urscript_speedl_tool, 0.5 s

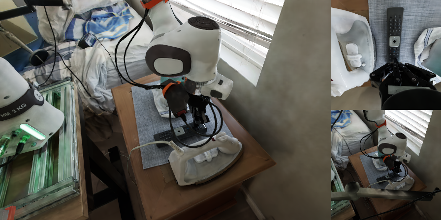R 42 498 373, -6 100 -2, -29 0 96, 0. Camera 542, -10 74 67, 99 14 0

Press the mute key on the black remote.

speedl(in_tool([-0.001, 0.001, -0.002, 0.00, 0.00, 0.00]), a=5)
rq_move(255)
